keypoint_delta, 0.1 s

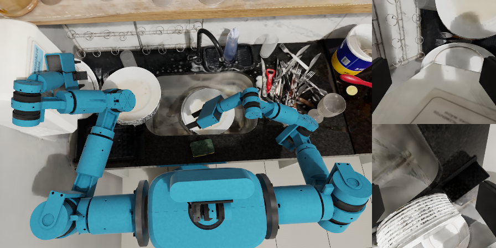R 24 1039 346, -71 70 -12, -33 -47 -82, 71. L -376 762 424, -3 83 56, 5 56 -82, 72. Camera 1321, 0 95 30, 100 0 0

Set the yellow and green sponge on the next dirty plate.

R524498467500498513548541476 L500500500500500500500500500
